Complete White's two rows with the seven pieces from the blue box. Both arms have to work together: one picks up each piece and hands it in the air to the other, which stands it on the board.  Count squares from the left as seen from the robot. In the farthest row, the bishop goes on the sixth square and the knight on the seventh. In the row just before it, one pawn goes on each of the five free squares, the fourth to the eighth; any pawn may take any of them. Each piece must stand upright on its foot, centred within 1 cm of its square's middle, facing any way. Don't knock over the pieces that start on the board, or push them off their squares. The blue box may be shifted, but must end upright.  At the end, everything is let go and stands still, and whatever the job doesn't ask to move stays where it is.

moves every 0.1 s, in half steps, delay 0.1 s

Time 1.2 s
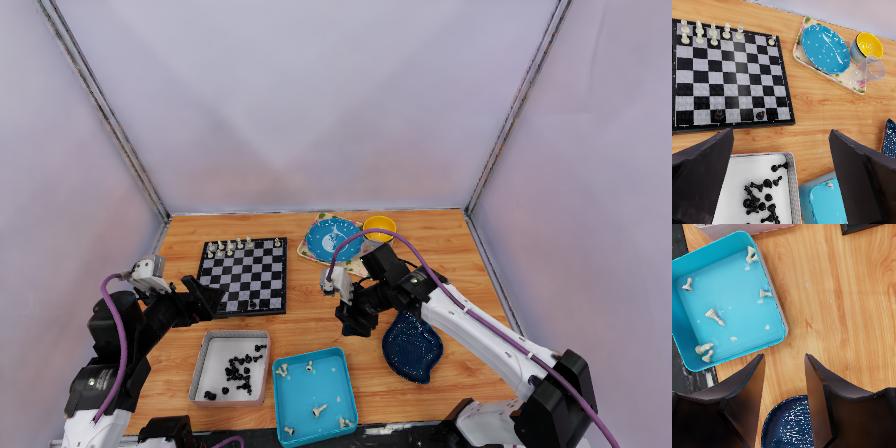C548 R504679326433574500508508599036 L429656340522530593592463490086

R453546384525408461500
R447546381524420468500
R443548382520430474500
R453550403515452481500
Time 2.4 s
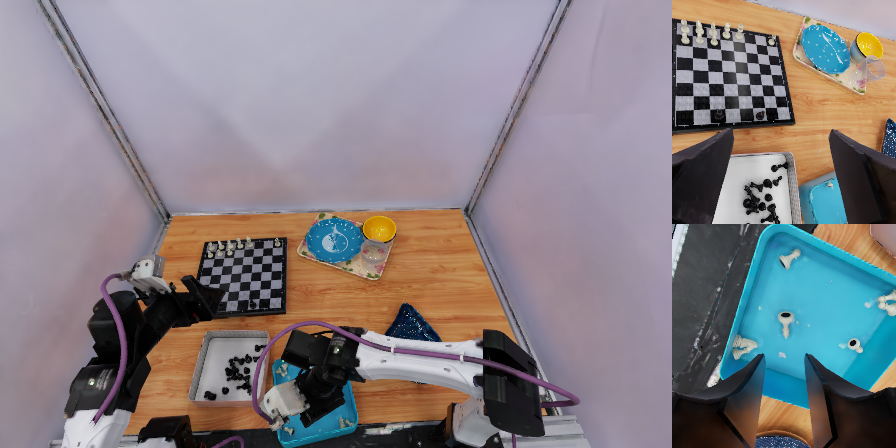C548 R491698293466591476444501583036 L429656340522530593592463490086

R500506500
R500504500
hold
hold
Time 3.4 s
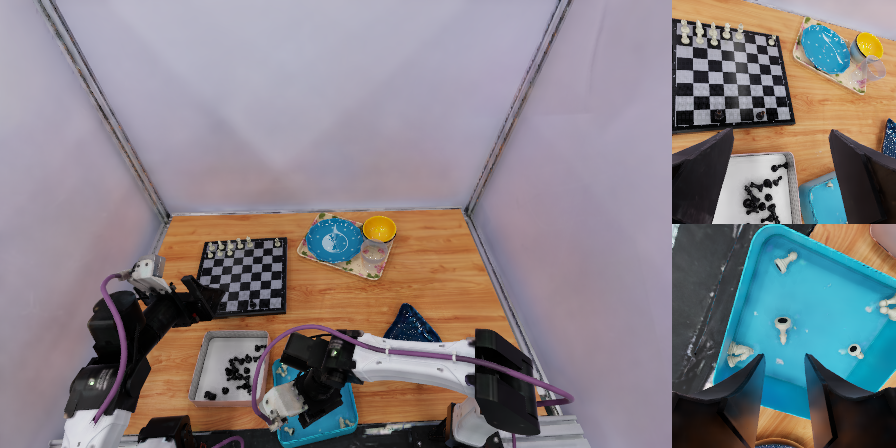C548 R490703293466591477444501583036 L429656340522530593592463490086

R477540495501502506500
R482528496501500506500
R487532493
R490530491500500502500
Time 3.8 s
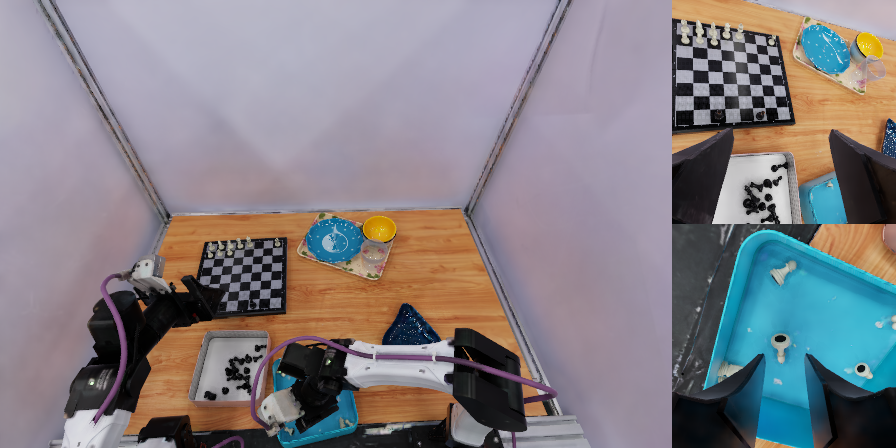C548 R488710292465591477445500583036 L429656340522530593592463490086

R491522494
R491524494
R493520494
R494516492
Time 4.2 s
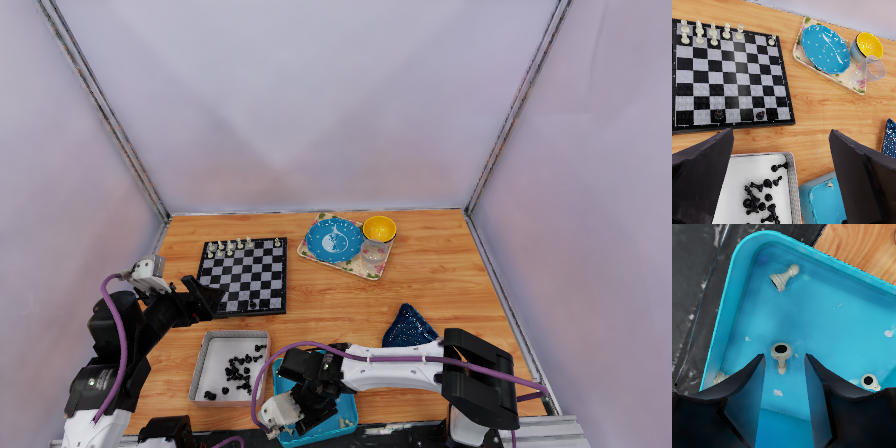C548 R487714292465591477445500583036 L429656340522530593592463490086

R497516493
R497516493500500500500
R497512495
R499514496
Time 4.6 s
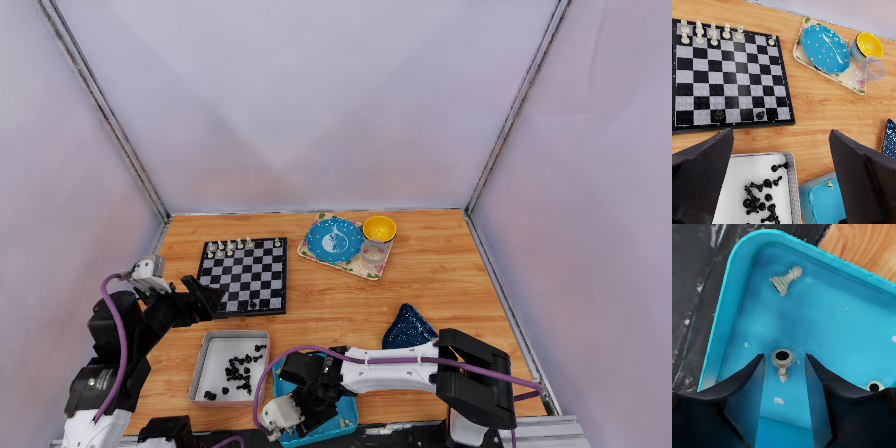C548 R487717291465591477445500583036 L429656340522530593592463490086

R501514494498500498500
R501510494
R501506494
R499502496
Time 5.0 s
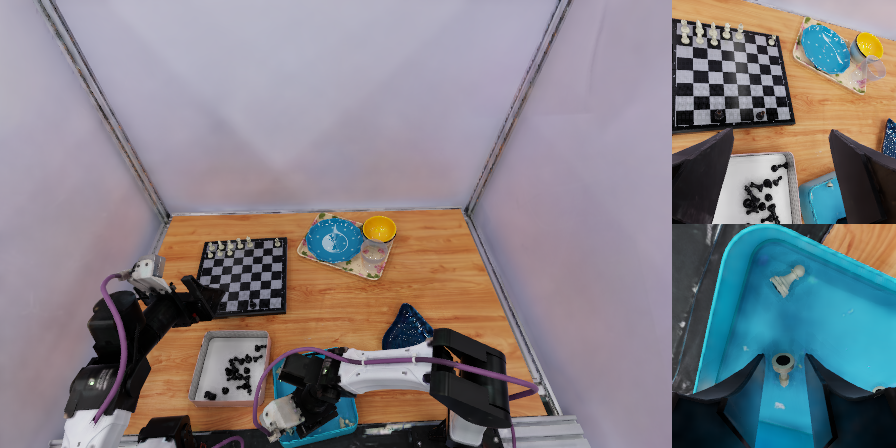C548 R488719291466591477445501583036 L429656340522530593592463490086

R499498496
R499498496
R499498496
R499498496
R499498496
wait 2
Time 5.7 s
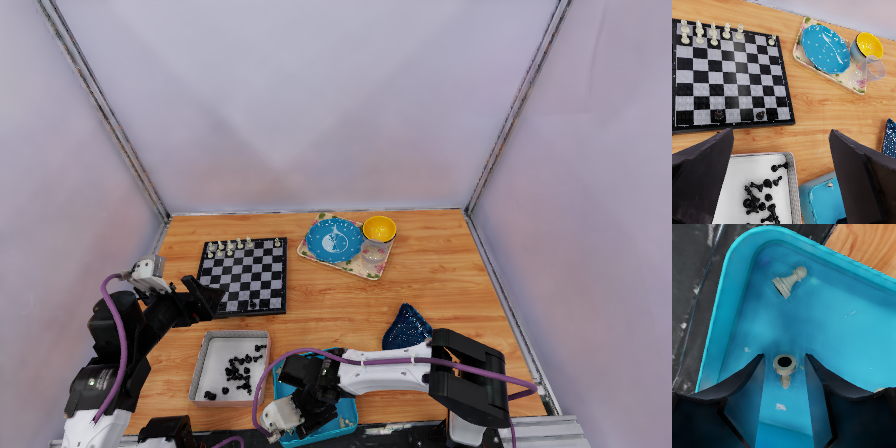C548 R488719291467591476445502583036 L429656340522530593592463490086

hold
hold
R500498500500500502476
R498498500500500502476
R500500500500500502483
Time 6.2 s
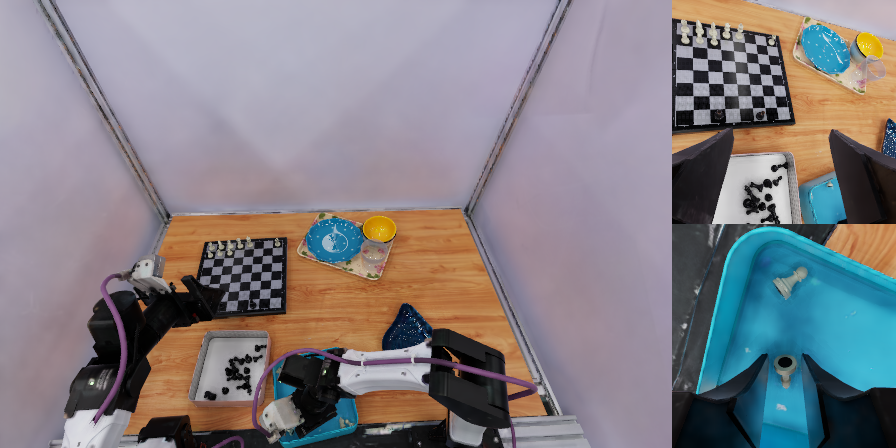C548 R488719291467591476445502583024 L429656340522530593592463490086

R498498500500500502494
R498498500500500502494
R498498500500500500494
R507492497498498498504 L499500504502494500500
R513484495497498493500 L500500508502488500500
R523456499500496492500 L531514507500490498500
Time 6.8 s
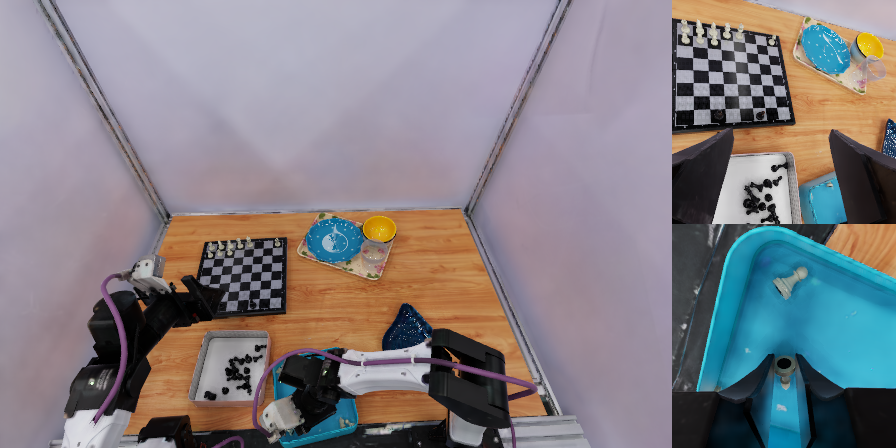C548 R488719291467591476445502583019 L429657340522531593592463490086

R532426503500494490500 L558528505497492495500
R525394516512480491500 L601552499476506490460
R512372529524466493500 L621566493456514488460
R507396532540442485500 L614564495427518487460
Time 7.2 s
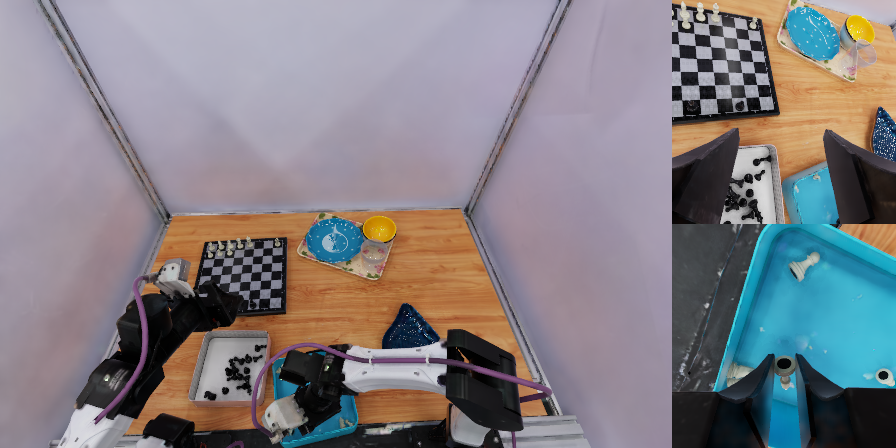C548 R490711291470592476442503582019 L442662338529536589591460487062

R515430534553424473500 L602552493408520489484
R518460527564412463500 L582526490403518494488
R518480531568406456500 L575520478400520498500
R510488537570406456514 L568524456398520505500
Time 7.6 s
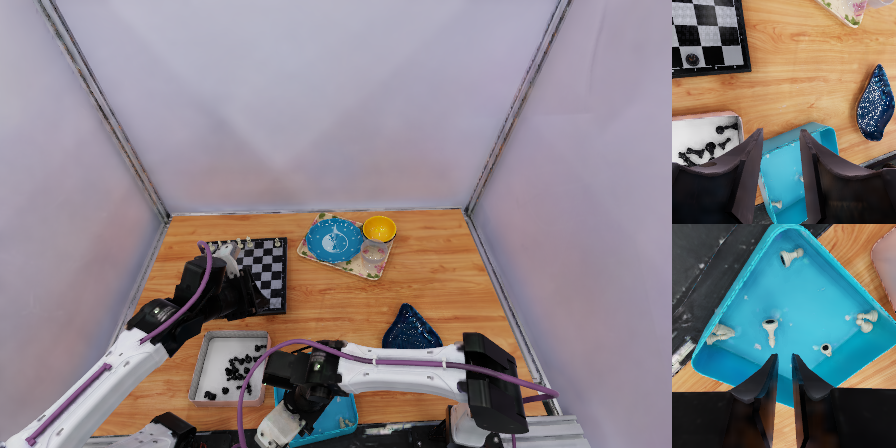C548 R488699293480597490419490558013 L459671341537569562589455496032

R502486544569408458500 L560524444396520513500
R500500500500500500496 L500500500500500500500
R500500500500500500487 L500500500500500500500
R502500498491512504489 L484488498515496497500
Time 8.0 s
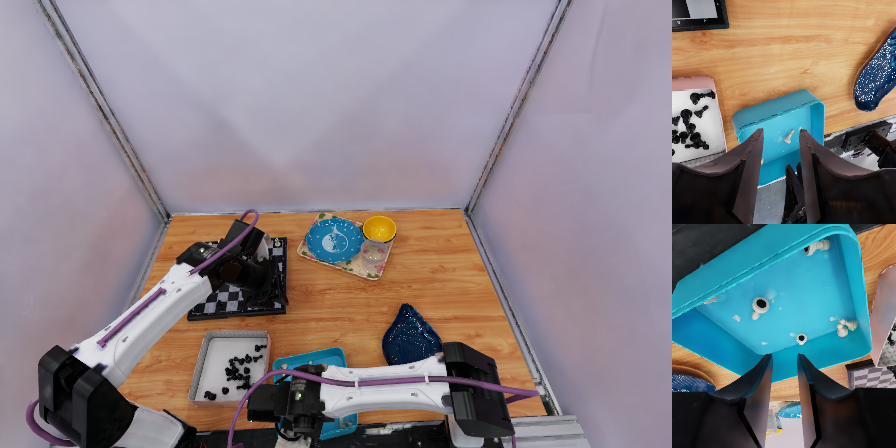C548 R487699294492600505405491529018 L467676341537587533591459505032

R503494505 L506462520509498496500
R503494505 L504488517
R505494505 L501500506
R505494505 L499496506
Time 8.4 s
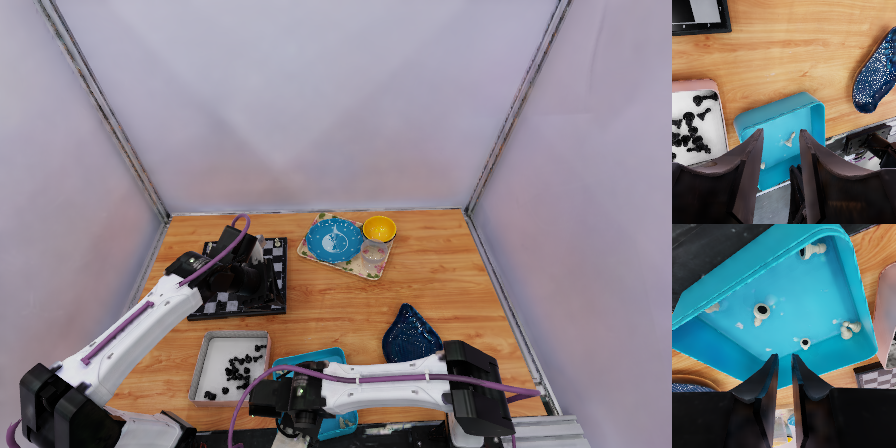C548 R487700294491599503406490532012 L466674341538584537590457503032

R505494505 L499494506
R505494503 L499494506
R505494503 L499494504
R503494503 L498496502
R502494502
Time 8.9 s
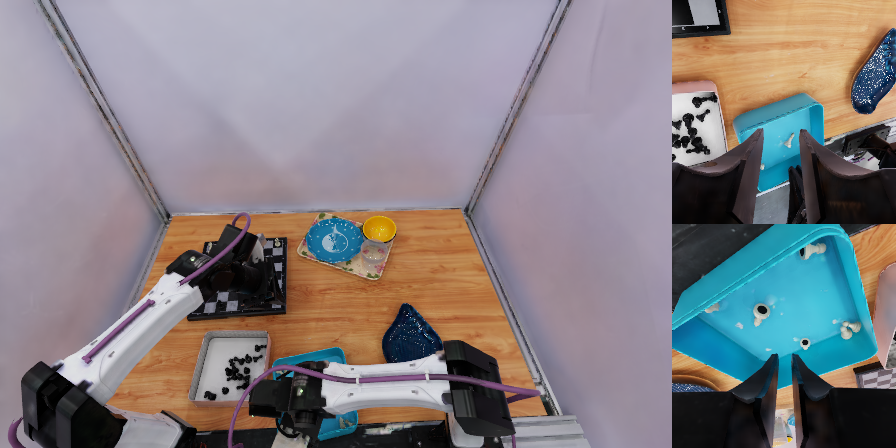C548 R487700294491599503406490532012 L467673342539584538590457503032

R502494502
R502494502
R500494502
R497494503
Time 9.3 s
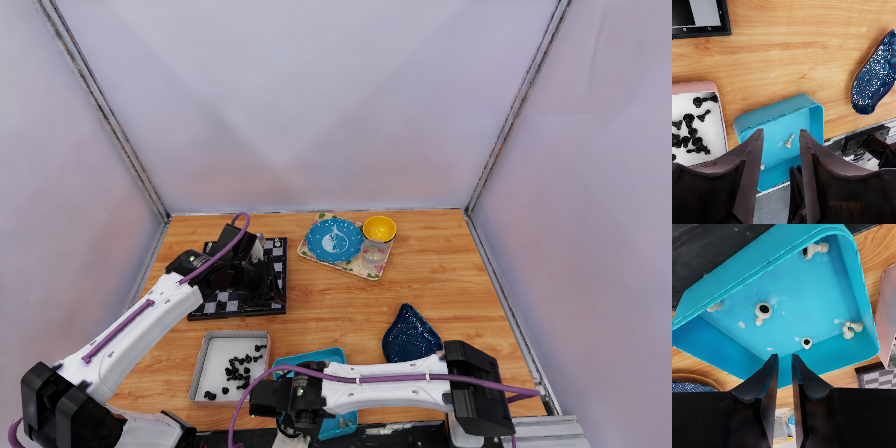C548 R488700294491600503406491532012 L466673342538584538590457504032

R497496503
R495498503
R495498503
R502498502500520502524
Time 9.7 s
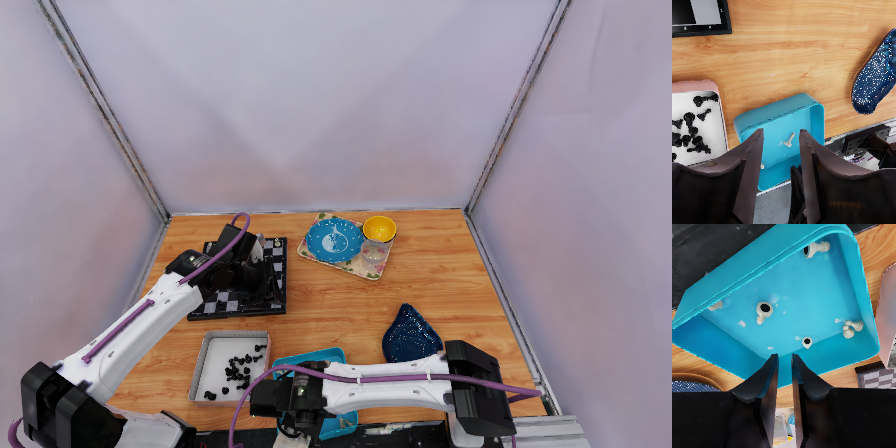C548 R488699294491600503406491532012 L466673342538584538590457504032

R509502504498540500524
R514504503496572501518
R515506506494600499500
R515510506492618498500
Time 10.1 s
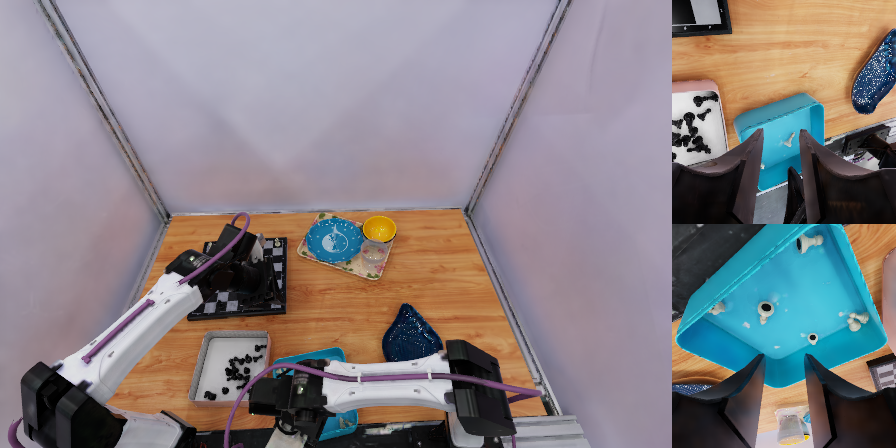C548 R488698294490599504412490547036 L466673342538584538590457504032

R514516503491630496500
R516524502491634496500
R517524498491638494500
R515522497491638496500
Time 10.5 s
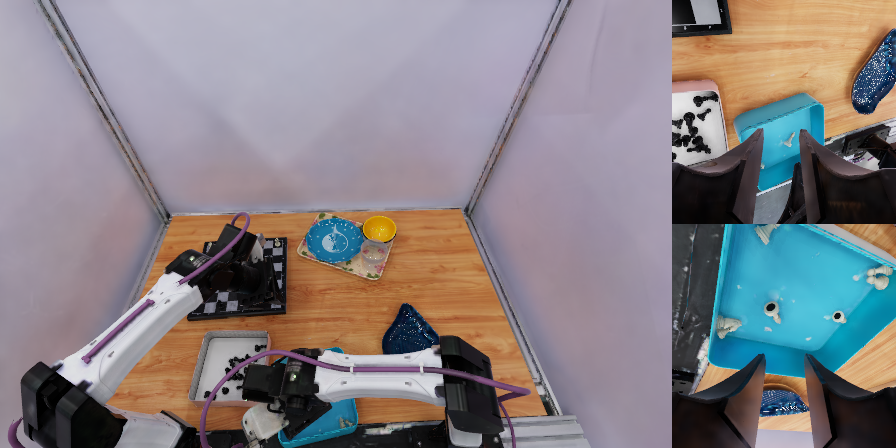C548 R489698295491599505450491586036 L466673342538584538590457504032

R511520498493640496500
R508522500493640496500
R506522499495638497500
R504522499495638497500
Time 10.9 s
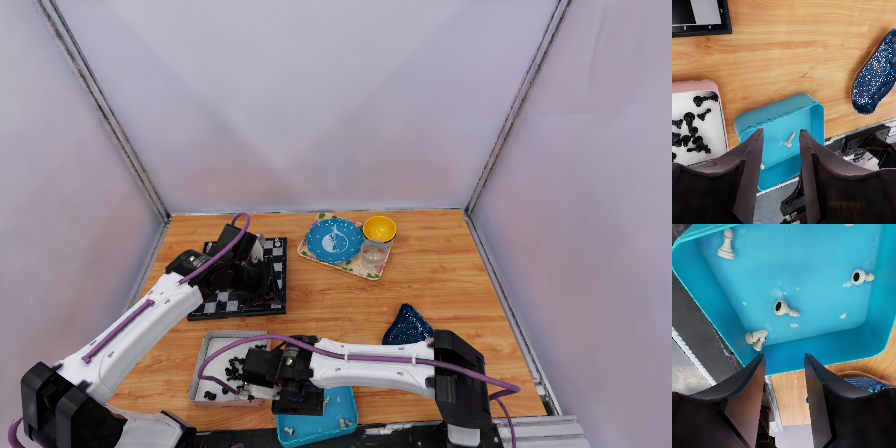C548 R490698296494600505510495599036 L466673342538584538590457504032

R504522499497638497500
R504522501498640498500
R503522503498640498500
R507522504498640498500
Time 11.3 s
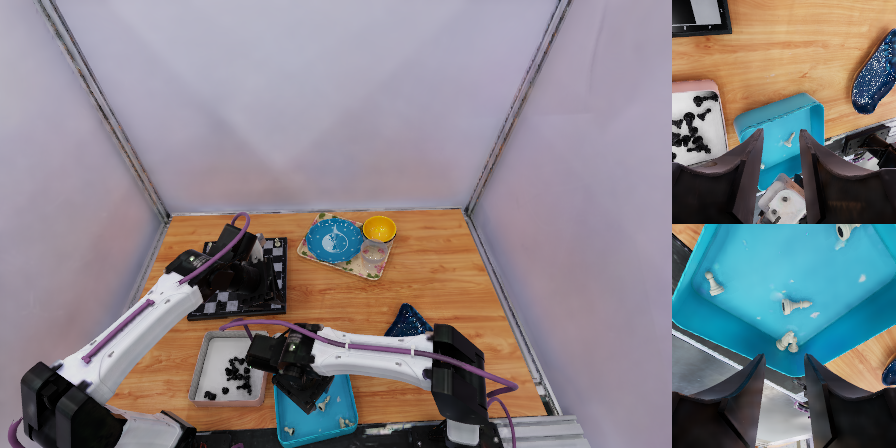C548 R490698296496600506560498580036 L466673342538584538590457504032

R514522503499640496500
R519522504501640496500
R518516504503640497500
R519514506505638497500
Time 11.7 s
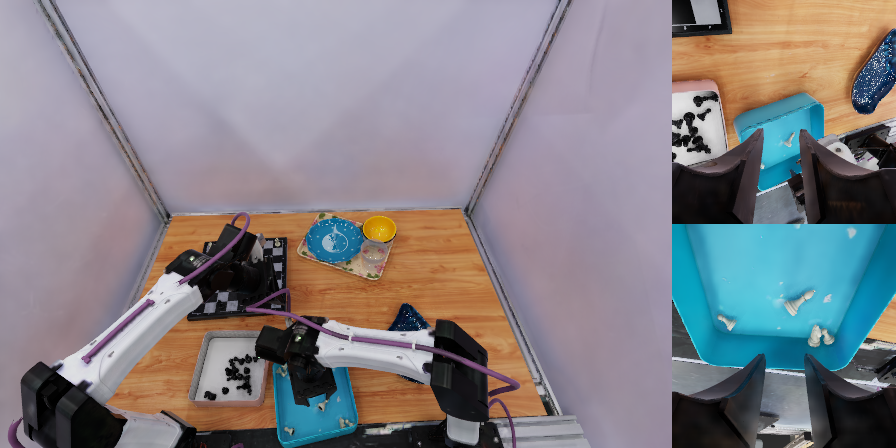C548 R490699297500600506598499522036 L466673342538584538590457504032

R521516509505636497500
R524520510505620495500
R526520510505604495500
R526520510504576493500
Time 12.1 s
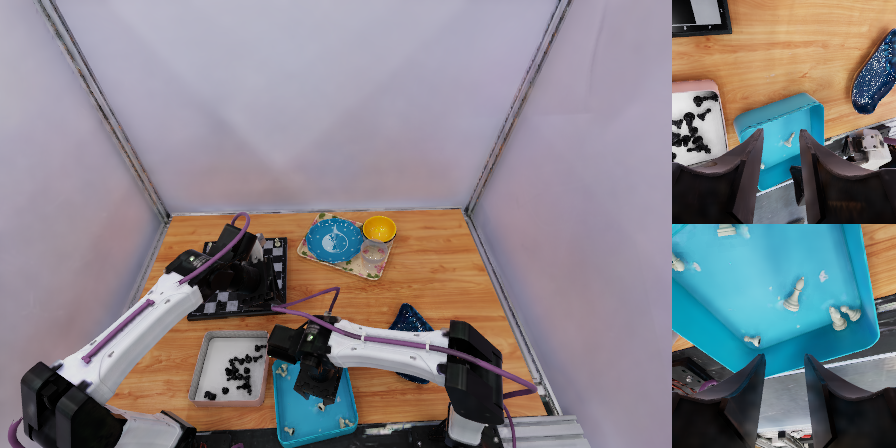C548 R491699297501600506594501465036 L466673342538584538590457504032

R528520511504556493500
R525520508502536490500
R525520506502522490500
R522520503502514490500
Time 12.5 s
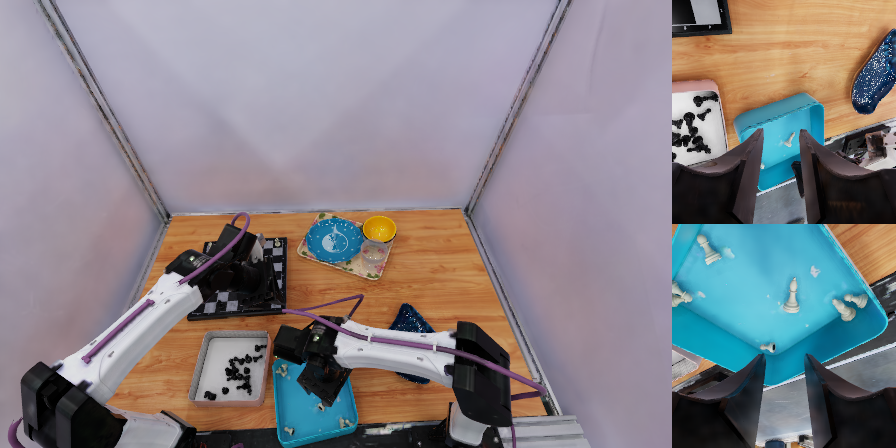C548 R492699298502600506583501444036 L466673342538584538590457504032

R522520503502510490500
R524520503502508490500
R524520503502506490500
R520516503502506492500
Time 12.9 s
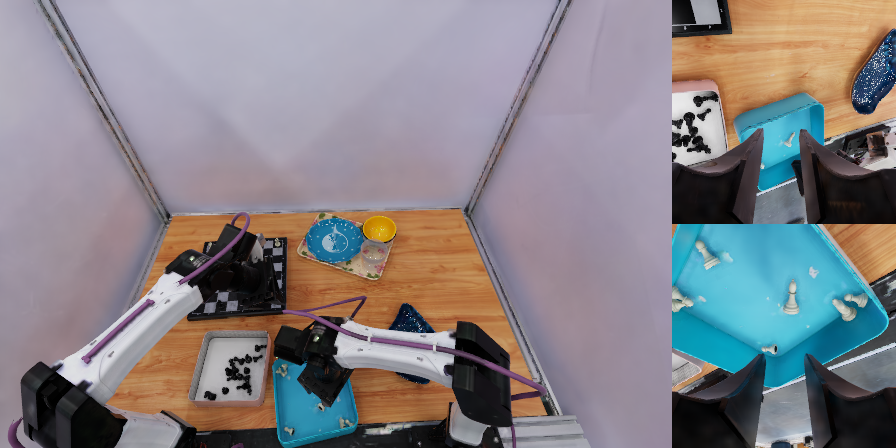C548 R493700298504600506581501441036 L466673342538584538590457504032

R512508503501504494500
R506504501
hold
hold
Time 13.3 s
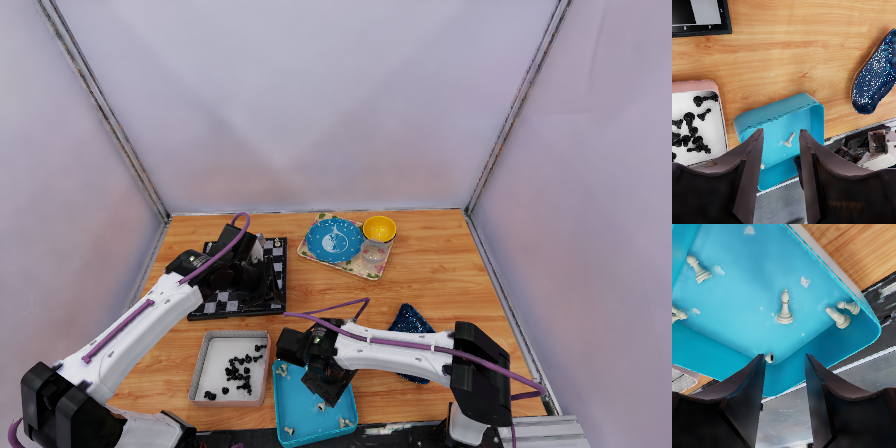C548 R494702299506600507579499439036 L466673342538584538590457504032

hold
R490526498499500504500
R480548497500500508500
R476546499502500509500
R472548498502500509500
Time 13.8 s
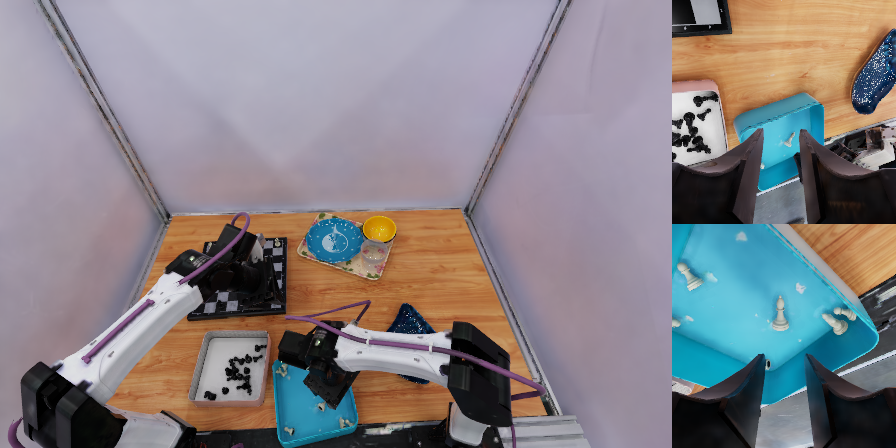C548 R496705298508599507579498439036 L466673342538584538590457504032

R470548495500498508500
R479546493
R483546492
R479540491500498502500
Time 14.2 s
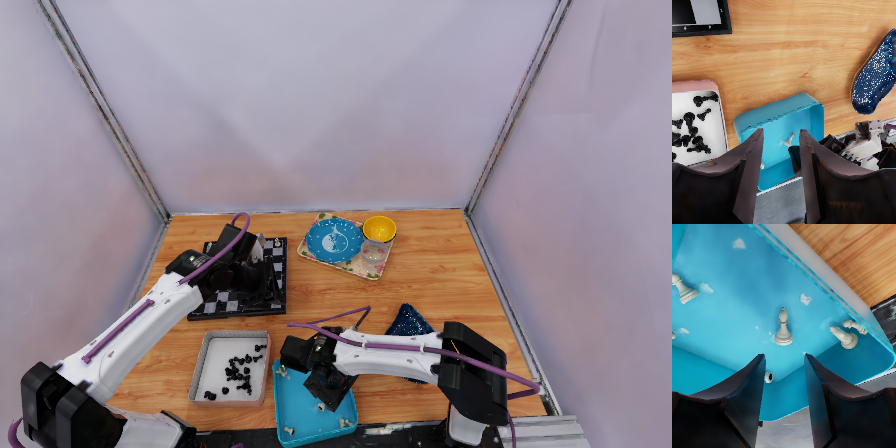C548 R495710298506600507579500438036 L466673342538584538590457504032

R481532492
R482534490
R486532489
R486530489
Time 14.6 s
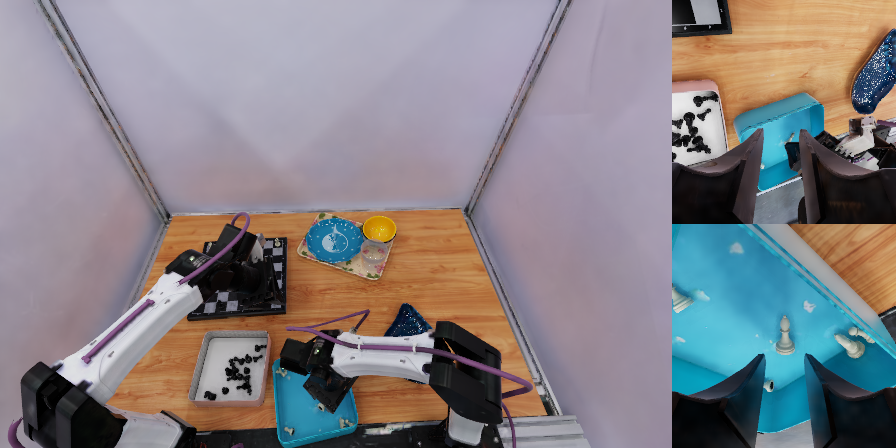C548 R495714298506600507578500438036 L466673342538584538590457504032

R486530489
R486530491
R488530489498496500500
R492530490
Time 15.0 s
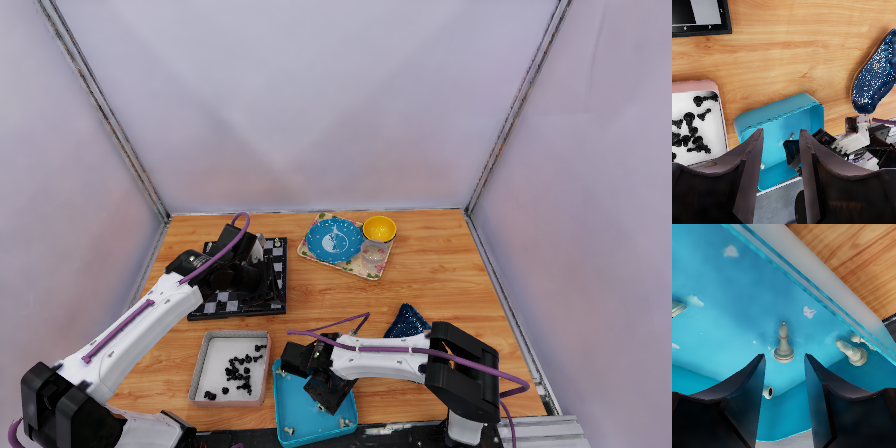C548 R495716298506600507578500437036 L466673342538584538590457504032

R492524490
R490520490
R488514491
R488514491
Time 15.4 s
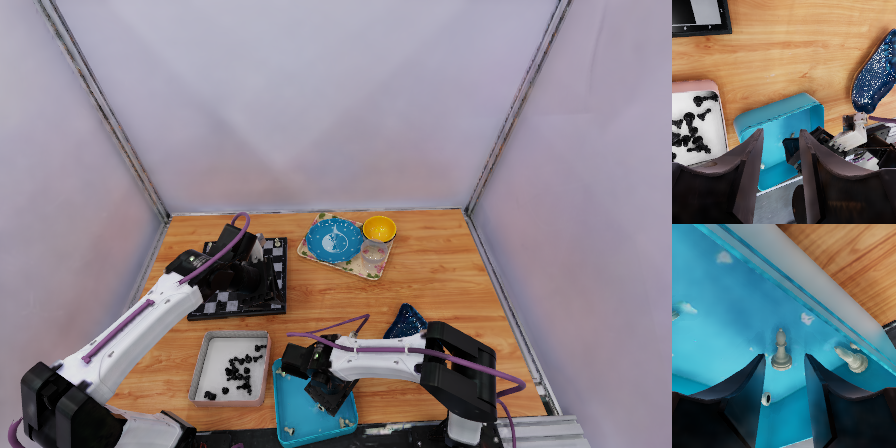C548 R495718298507599507578499437036 L466673342538584538590457504032

R488514491
R488514491
R490512491
R491506494
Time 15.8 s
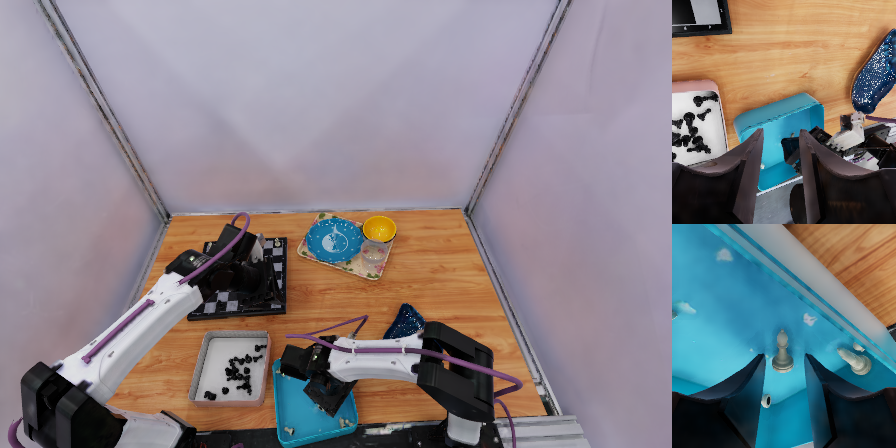C548 R495719297507599507579499438036 L466673342538584538590457504032

R495500497
R497498497
hold
hold
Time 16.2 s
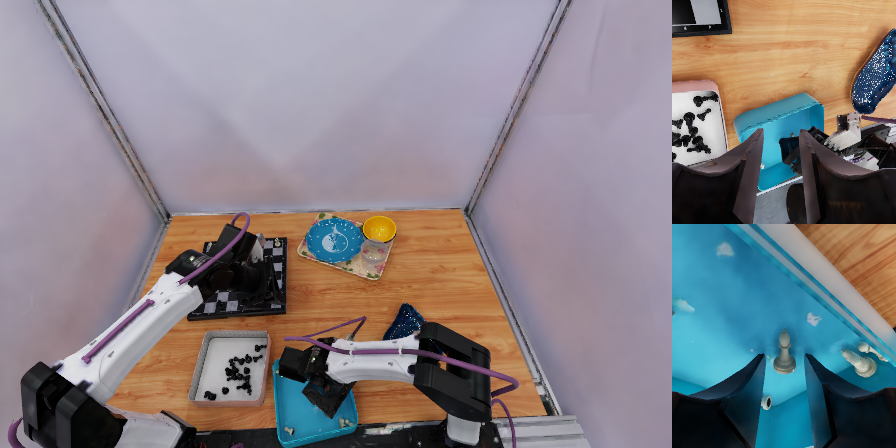C548 R494720297507600507579499439036 L466673342538584538590457504032

hold
R500498498498500500476
R500498498498500500476
R500498500500500500483
R500498500500500500494
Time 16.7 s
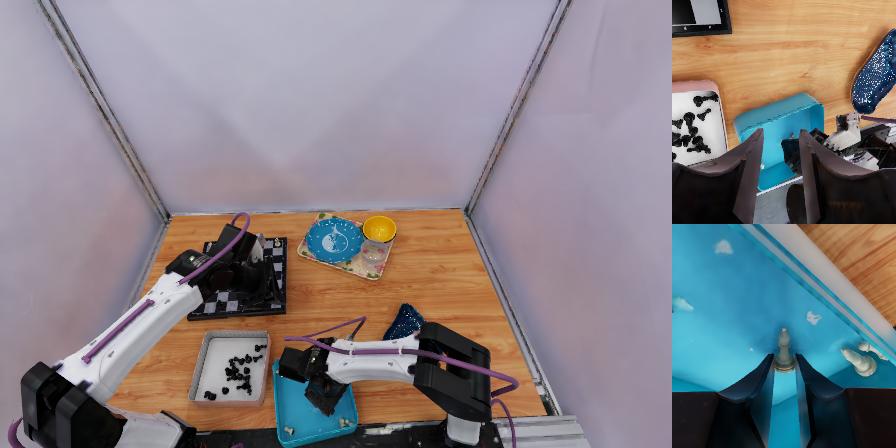C548 R494720297506600507579499439019 L466673342538584538590457504032

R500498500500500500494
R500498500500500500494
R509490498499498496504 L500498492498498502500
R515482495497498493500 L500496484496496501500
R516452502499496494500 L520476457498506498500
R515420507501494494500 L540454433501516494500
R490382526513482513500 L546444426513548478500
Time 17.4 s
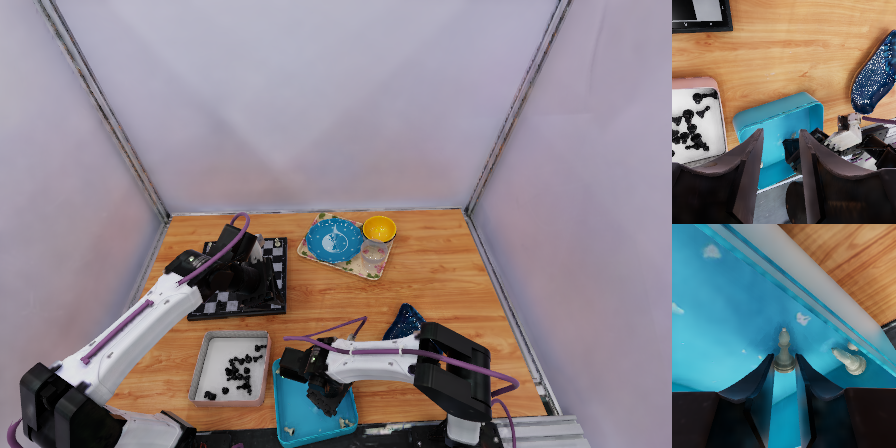C548 R496718296510599505579495439019 L467672340538585537590457505032

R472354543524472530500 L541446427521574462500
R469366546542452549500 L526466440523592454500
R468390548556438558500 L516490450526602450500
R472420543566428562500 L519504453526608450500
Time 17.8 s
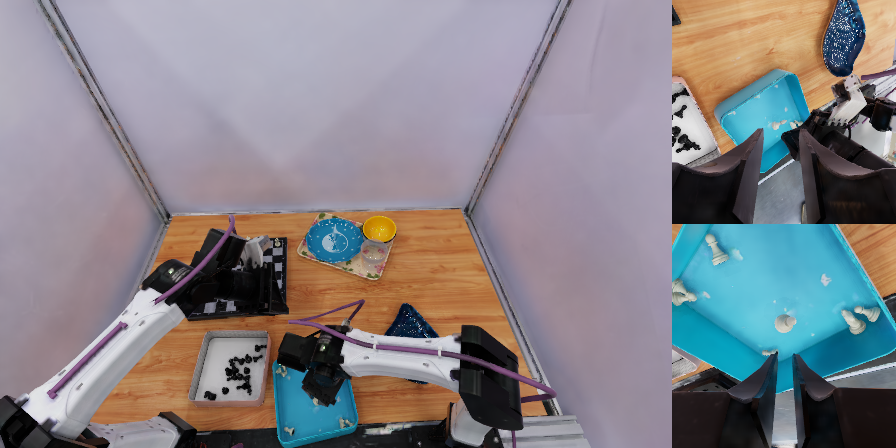C548 R491700299492599514586514451013 L471663332560574531580445476032

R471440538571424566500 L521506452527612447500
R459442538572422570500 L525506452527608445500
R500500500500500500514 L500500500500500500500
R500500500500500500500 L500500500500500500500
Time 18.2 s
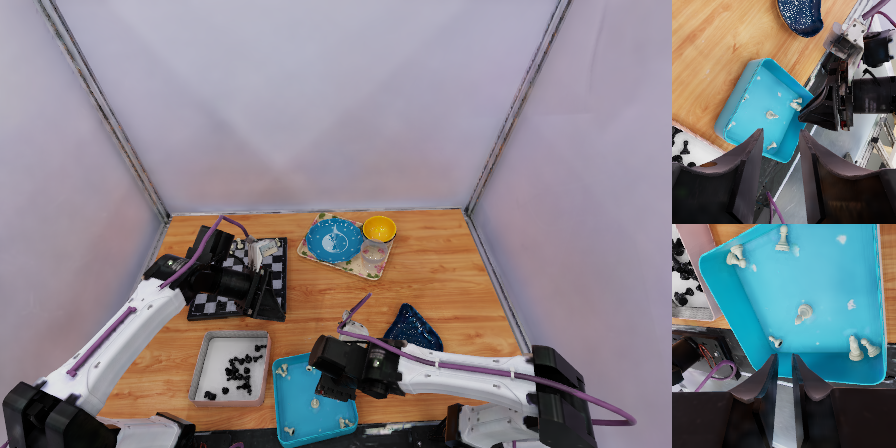C548 R493695300460587529589545488014 L472664329581558508551437441032

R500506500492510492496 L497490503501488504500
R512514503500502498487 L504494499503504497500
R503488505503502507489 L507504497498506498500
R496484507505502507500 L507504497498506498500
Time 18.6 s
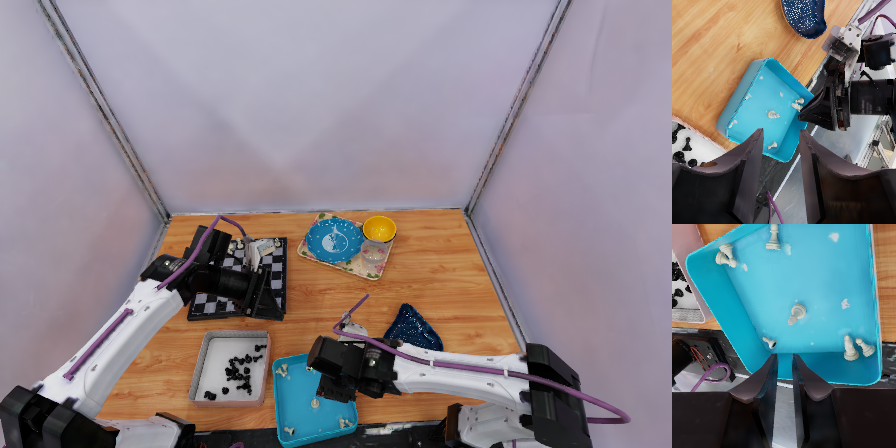C548 R494697300466590526591539484013 L471663330579560512555438444032

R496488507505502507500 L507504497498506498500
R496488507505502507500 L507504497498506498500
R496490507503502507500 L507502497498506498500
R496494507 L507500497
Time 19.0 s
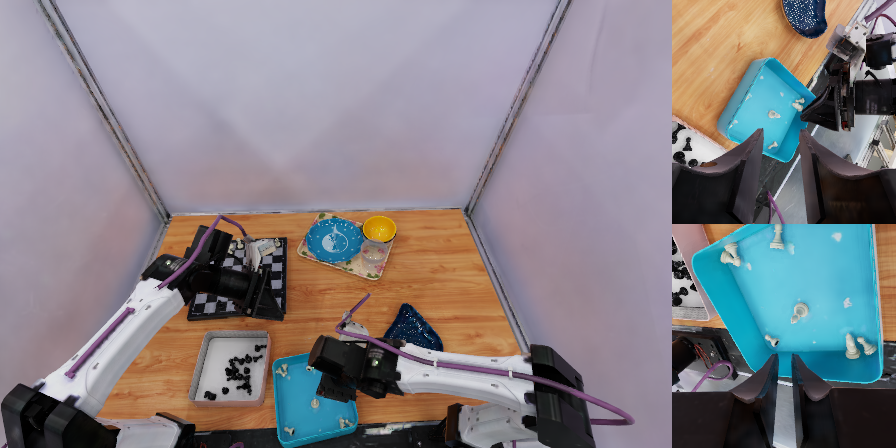C548 R493695300464589527590541484012 L471664330579560511555438444032

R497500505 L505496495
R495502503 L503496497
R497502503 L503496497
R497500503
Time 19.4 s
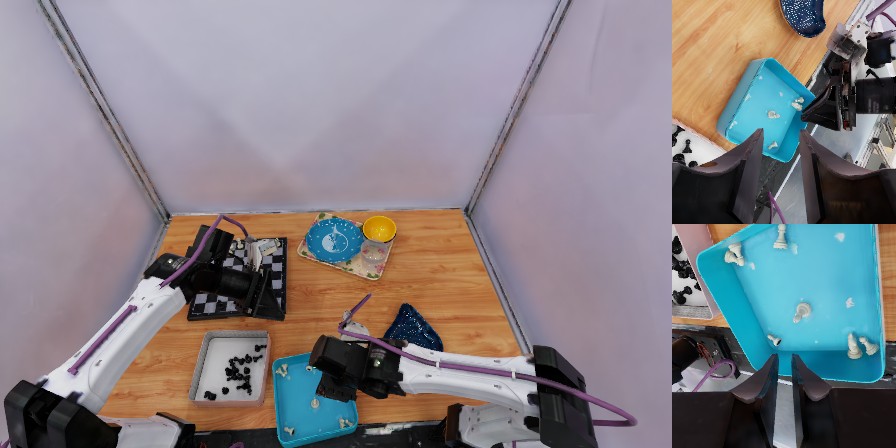C548 R493695300463589527589542484012 L471664330580559510554438443032

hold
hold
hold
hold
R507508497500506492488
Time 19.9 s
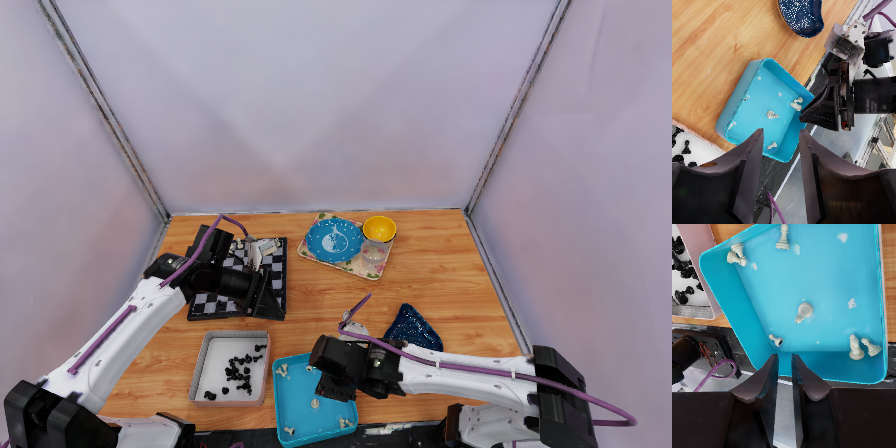C548 R493695300462588527589543484012 L471664330580559510553437443032

R512516494498512483488
R507522485494520464494
R503524478491526449500
R487512475491528442500
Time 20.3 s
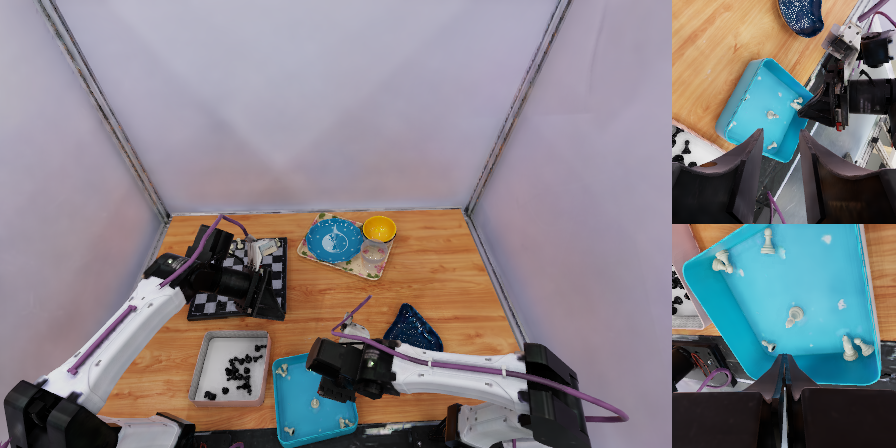C548 R493698300472592528591535479000 L471664330580559510553437443032

R489508475491530440500
R497508479492530445500
R501508480495526450500
R509506479496518462500
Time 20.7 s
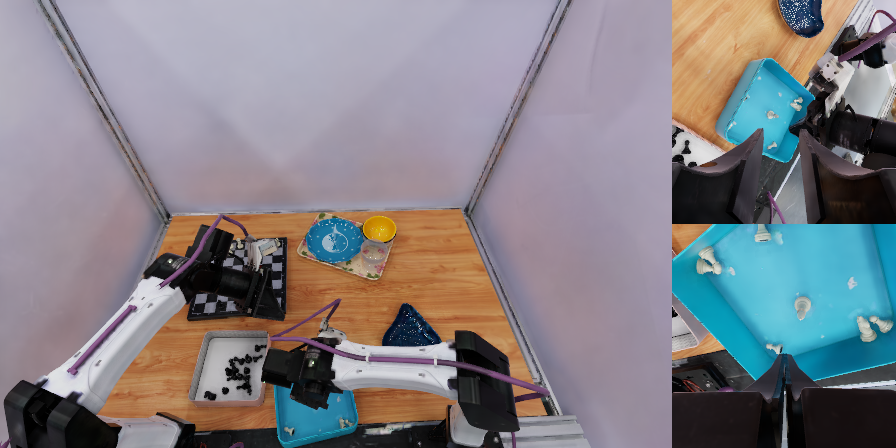C548 R485700297496597525594513467000 L471664330580559510553437443032

R510504482498512471500
R518500486501506480500
R516496491501504486500
R516494493501502488500
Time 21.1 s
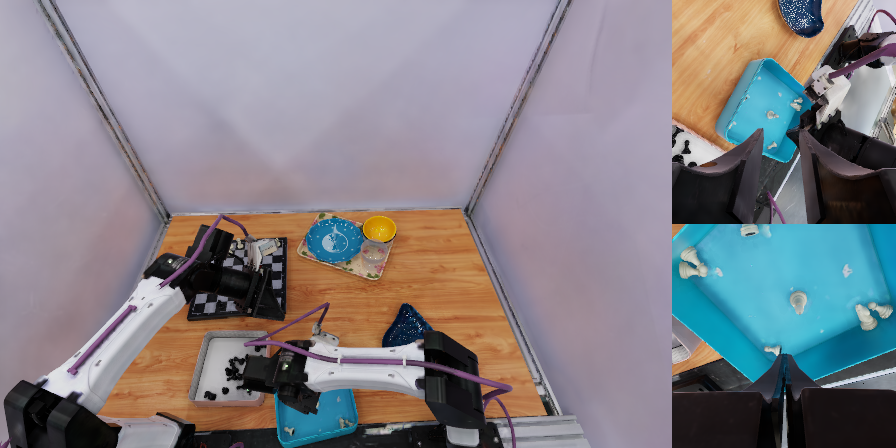C548 R484702295507597523592503462000 L471664330580559510553437443032

R515494495502502490500
R513494495502500490500
R513494495502500490500
R512494494502500492500
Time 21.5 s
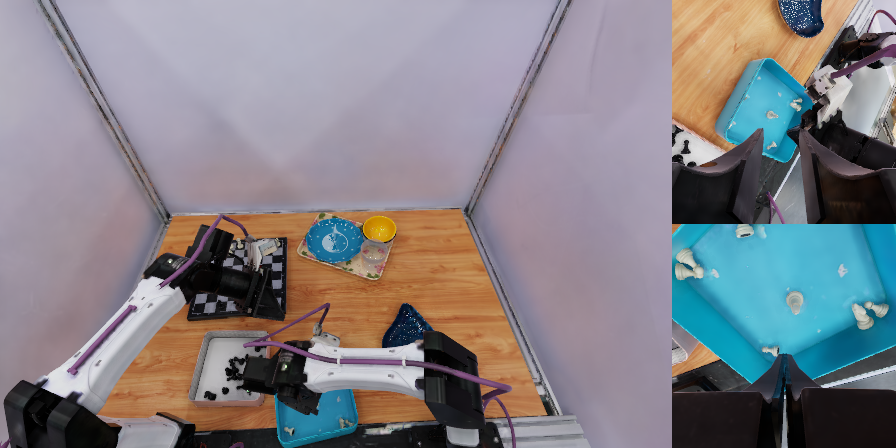C548 R485701295508597523592501461000 L471664330580559510553437443032

R509498496501500494500
R509500498
R504500501
hold
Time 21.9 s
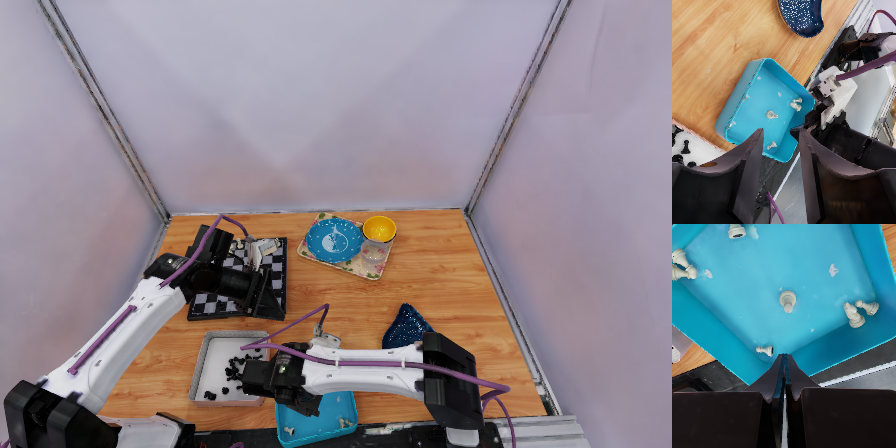C548 R486701294511596524592499461000 L471664330580559510553437443032

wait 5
R494504501
R492510500499500504500
R490522500
R490534500
R496546499
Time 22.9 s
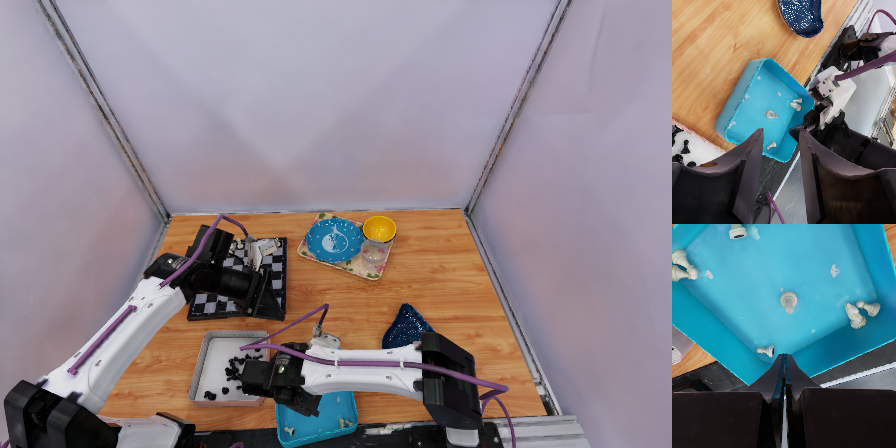C548 R485701294511596524592500461000 L471664330580559510553437443032

R503558497
R507562495
R505560495
R508554502498498500500
